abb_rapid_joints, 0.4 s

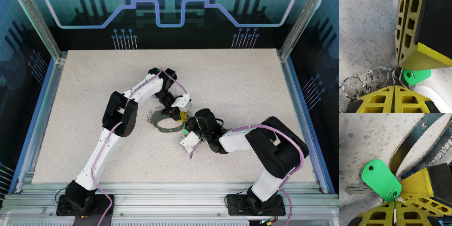R joints 36 97 32 25 4 -116, 327 -82 37, 65 39 -65, 24 71 67, 3. L joints -31 156 135 -74 50 86, 355 -57 21, -45 -61 -65, -86 49 15, 2. Camera -159 -2 953, 50 1 -86, 0 -100 -1
T_ROB_R: MoveAbsJ [36.2,97.4,32.5,24.7,4.4,-115.7], vmax, fine, tool0;
T_ROB_R: g_MoveTo 3.1;
T_ROB_L: MoveAbsJ [-31.1,156.2,134.7,-73.9,49.7,86.2], vmax, fine, tool0;
T_ROB_L: g_MoveTo 1.8;

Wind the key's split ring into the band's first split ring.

T_ROB_R: MoveAbsJ [35.9,98.2,32.4,21.9,6.1,-115.5], vmax, fine, tool0;
T_ROB_R: g_MoveTo 0.0;
T_ROB_L: MoveAbsJ [-29.0,155.7,131.0,-71.8,57.5,89.4], vmax, fine, tool0;
T_ROB_L: g_MoveTo 0.0;
